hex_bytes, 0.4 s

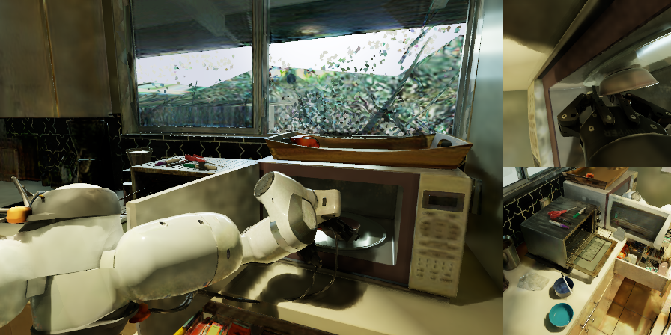R 282 334 760, 74 53 40, -33 -23 92, 30. Camera 437, 0 18 98, 100 1 0

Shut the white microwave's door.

7C77E3634800800800A9B
